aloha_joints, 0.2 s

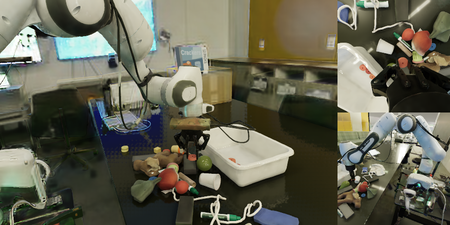R joints 19 47 4 -91 -5 139 -27, 638 262 103, 0 0 -100, -80 60 0, 34. Camera 268 -431 528, 36 89 -30, 92 -39 -7
[0.328, 0.827, 0.071, -1.596, -0.088, 2.422, -0.479, 0.39]

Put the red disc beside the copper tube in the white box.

[0.326, 0.832, 0.072, -1.588, -0.083, 2.421, -0.477, 0.00]
